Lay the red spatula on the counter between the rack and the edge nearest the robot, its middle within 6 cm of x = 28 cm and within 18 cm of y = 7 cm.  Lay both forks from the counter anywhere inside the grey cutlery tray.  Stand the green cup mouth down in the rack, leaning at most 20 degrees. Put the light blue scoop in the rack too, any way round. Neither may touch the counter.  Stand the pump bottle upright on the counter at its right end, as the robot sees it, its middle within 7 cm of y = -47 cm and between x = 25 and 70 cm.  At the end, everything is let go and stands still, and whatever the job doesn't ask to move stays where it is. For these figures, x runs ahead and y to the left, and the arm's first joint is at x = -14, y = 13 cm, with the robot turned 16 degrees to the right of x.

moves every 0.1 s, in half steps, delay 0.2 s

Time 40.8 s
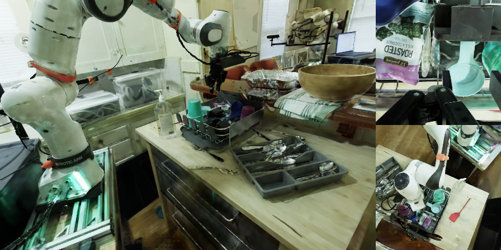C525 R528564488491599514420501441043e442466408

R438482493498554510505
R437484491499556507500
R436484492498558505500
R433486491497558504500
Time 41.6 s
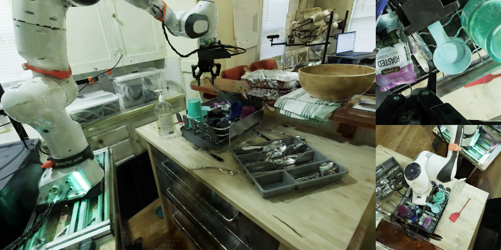C525 R515556488493599515401495489063e429457407

R436486487499558503500
R436486487499558503500
R435486486497558504500
R436486487497558504500
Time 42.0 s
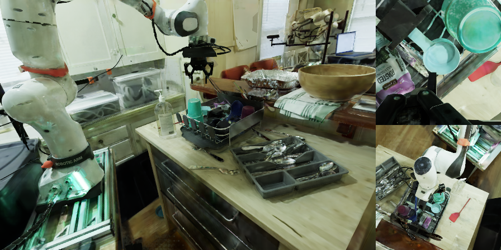C525 R508553488496599514402493517063e420453407

R437488489497558504500
R438488488499558503500
R438488488499558503500
R438488488499558503500
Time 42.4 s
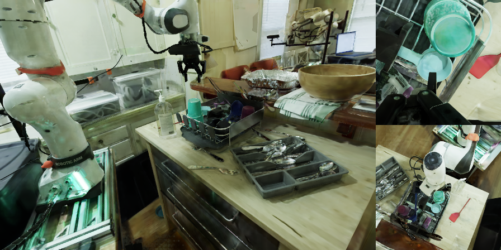C525 R500550487498599511410493544063e412450406

R437488489499558503500
R437488491497558504500
R435490490497558504500
R433490491498558505500
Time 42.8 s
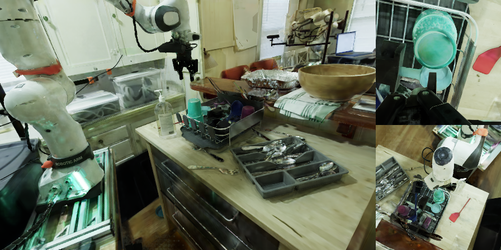C525 R494547486500600510424494565063e405448405

R430492490496556506500
R429492488496556506500
R430494490495556507500
R432496489495558507500
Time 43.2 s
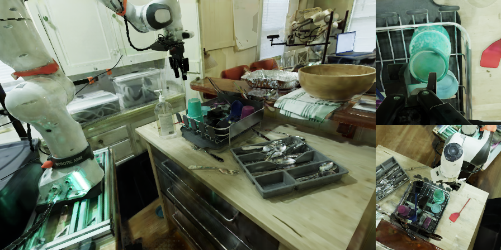C525 R486545486503600507448495585063e397447404

R432500489496558509500
R434502488497558508500
R427508487497554508500
R424510486496550506500
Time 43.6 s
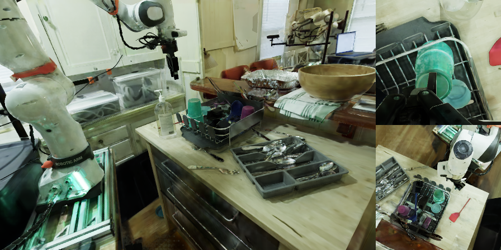C525 R478543485503600504475497597063e390446404

R427512487496540506500
R434516488496534506500
R443518488498528505500
R450520489498522505500
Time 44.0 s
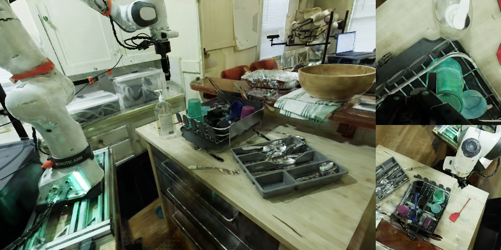C525 R470543485502600502498498600063e385446403

R456520488498518505500
R460518491498516505500
R462516492500514504500
R463516494500514504500
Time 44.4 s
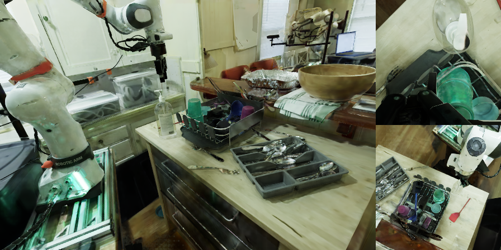C525 R466545484502600500508499600063e381446402

R463516494500514504500
R469514495500510504500
R474512497500506504500
R479510497500504504500
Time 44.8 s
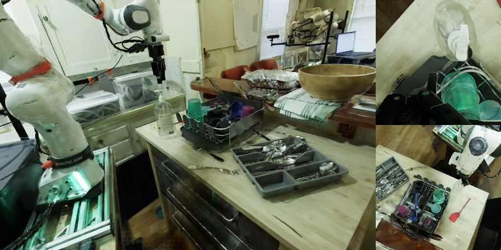C525 R463546483502600500513500599063e379447402

R481508498
R481508498
R481508498
R483508497
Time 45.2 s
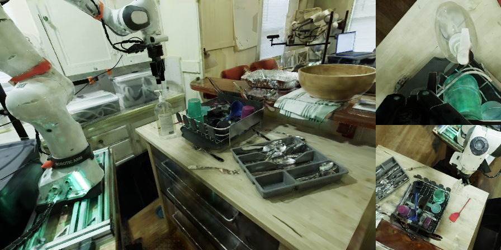C525 R462546483502600500515500599063e378447402

R491504496
R498502496
R503500496
R505500497
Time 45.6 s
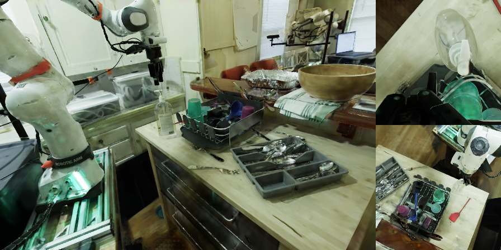C525 R459547483500600500516500599063e377447402

hold
hold
hold
hold
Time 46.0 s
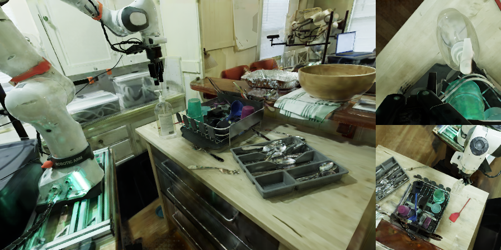C525 R460547482500600500517500599063e377447402

hold
R497528504500496500500
R496556506500492500500
R496570506500492500500
R504576507502492499500
R507572505
R512562505
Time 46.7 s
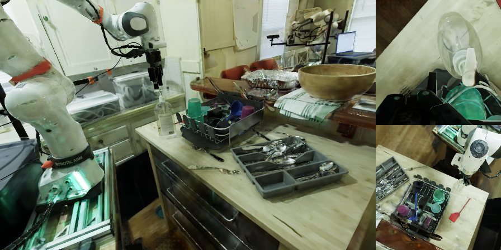C525 R458553483499600499515501599063e378447403

R512544505
R512538505
R513534504
R513532503500496496500
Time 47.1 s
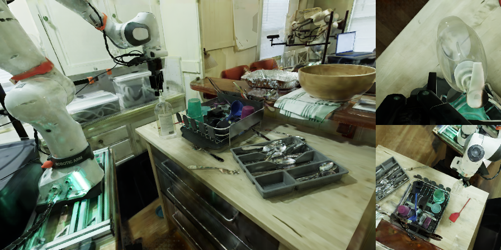C525 R458561483498600500515500599063e382446404

R513532503
R513530503
R513530503499496494500
R511530504499498494500
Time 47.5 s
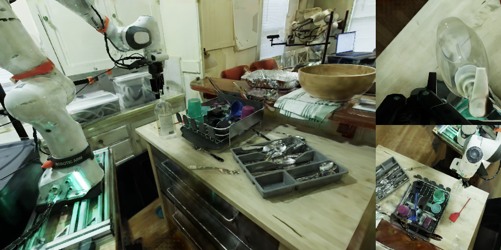C525 R458564483498600500514500599063e384446404

R511526504
R511520504
R512514505
R512512505
